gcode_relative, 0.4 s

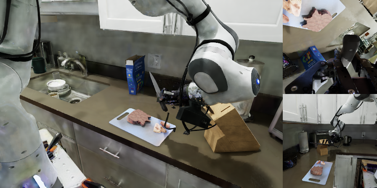R 473 -123 216, 6 86 -51, -79 35 50, 25. Camera -17 -494 545, 63 63 -44, 71 -70 1

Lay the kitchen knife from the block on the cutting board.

G91 G1 X-3.8 Y18.3 Z-40.0 A-5.3 B-6.4 C8.3 S0.0
